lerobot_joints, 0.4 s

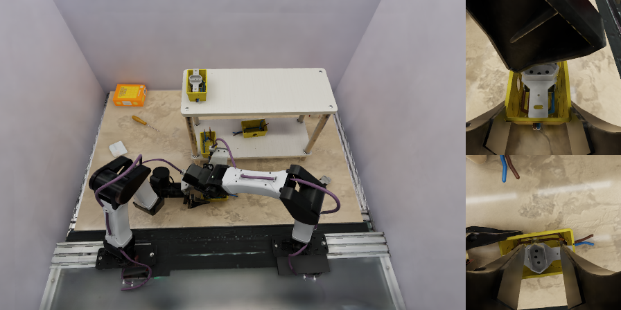R joints 63 101 70 -43 37 67, 231 -17 87, 63 -8 -78, -15 -99 -2, 43. L joints -29 114 20 73 58 18, 213 25 29, 2 -98 -19, -100 -2 2, 60. Camera -166 -26 983, 50 -6 -87, -7 -100 3
{"right_j1.pos": 63.2, "right_j2.pos": 100.9, "right_j3.pos": 69.9, "right_j4.pos": -43.0, "right_j5.pos": 36.9, "right_j6.pos": 66.7, "right_grip.pos": 50, "left_j1.pos": -29.2, "left_j2.pos": 113.8, "left_j3.pos": 20.4, "left_j4.pos": 72.6, "left_j5.pos": 57.9, "left_j6.pos": 17.5, "left_grip.pos": 69}

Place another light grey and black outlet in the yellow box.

{"right_j1.pos": 54.6, "right_j2.pos": 107.6, "right_j3.pos": 82.8, "right_j4.pos": -57.8, "right_j5.pos": 13.7, "right_j6.pos": 64.1, "right_grip.pos": 51, "left_j1.pos": -29.2, "left_j2.pos": 113.8, "left_j3.pos": 20.4, "left_j4.pos": 72.6, "left_j5.pos": 57.9, "left_j6.pos": 17.5, "left_grip.pos": 22}
